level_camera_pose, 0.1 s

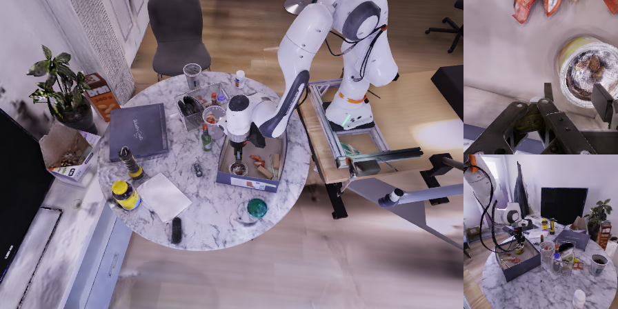R 31 1022 632, 1 100 1, 3 1 -100, 46. Camera 1136, 0 85 53, 100 0 0
R508755408501600501503501400046

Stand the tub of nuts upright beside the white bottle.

R506764407500600500503500400036
